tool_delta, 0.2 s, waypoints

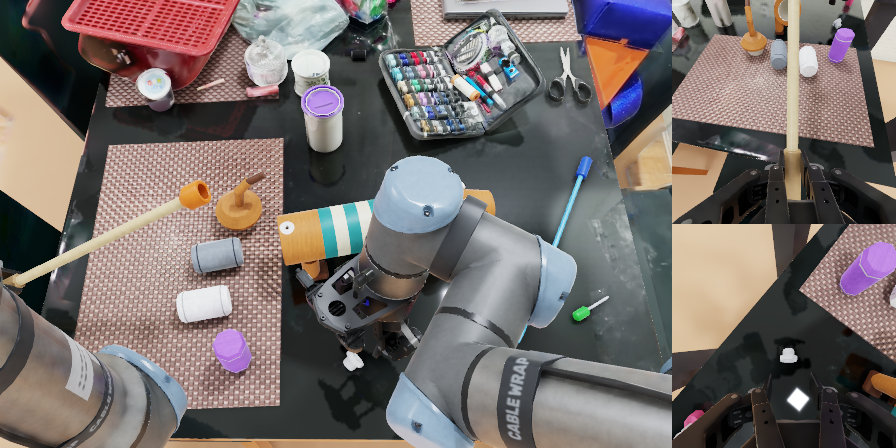R 23 786 258, -14 98 -12, -63 0 77, 48. L -462 765 330, 57 81 10, 18 0 -98, 21. Camera 854, -2 88 48, 100 2 0

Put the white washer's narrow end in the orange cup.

R503499529500500500499 L500500500500500500479
